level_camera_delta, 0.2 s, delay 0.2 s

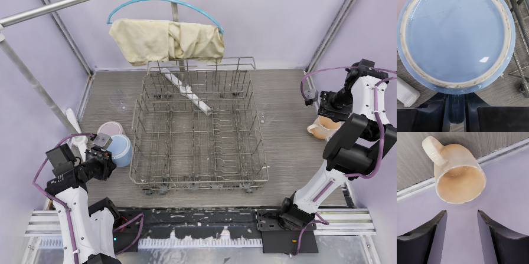R 513 701 474, 4 97 22, 28 -23 93, 44. L -326 748 294, 28 66 70, 93 0 -37, 15. Camera 856, -1 87 50, 100 1 0

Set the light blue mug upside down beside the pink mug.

R519524479488497495501 L499501501500499500485
